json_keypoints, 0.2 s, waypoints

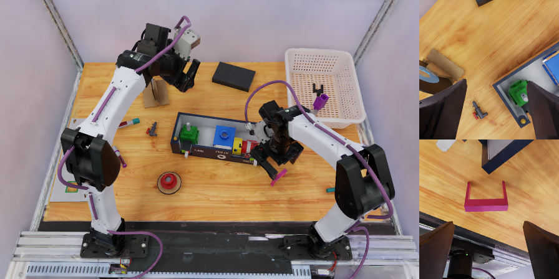R 234 -206 92, 1 0 -100, 64 -76 1, 84. L 464 105 262, 57 -50 -65, -69 -72 -5, 73. Camera -171 17 974, 50 1 -87, 1 -100 0
{"right": {"points": [232.3, -206.4, 211.9, 200.1, -166.7, 91.6, 267.0, -246.1, 92.3]}, "left": {"points": [395.5, 164.1, 340.0, 432.3, 70.8, 259.3, 496.2, 138.3, 264.2]}}

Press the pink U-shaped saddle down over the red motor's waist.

{"right": {"points": [236.4, -202.4, 182.0, 203.8, -161.9, 62.0, 271.1, -241.7, 62.1]}, "left": {"points": [396.3, 163.9, 341.2, 431.7, 70.4, 260.1, 496.3, 138.0, 264.3]}}
